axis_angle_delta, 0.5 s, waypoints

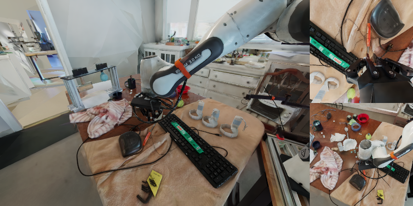R 685 105 93, 1 -1 -100, 97 22 1, 17. Camera 389 539 522, 45 -73 -51, -85 -52 -1

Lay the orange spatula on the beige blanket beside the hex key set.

position: 0.1 -0.1 -7.5; rotation: 0.33 0.56 0.76 0.8; gripper: 1.8
